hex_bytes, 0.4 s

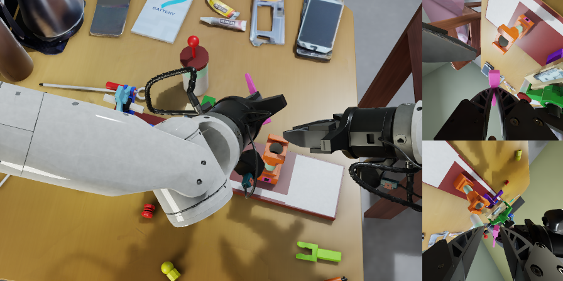R 128 626 297, -78 57 26, -61 -59 -52, 31. L 68 622 342, 39 63 67, -80 59 -10, 11. Camera 834, 0 91 41, 100 0 0

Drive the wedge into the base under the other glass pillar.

7D181C831776864834A8284B81F7FF89A7917D0FFF
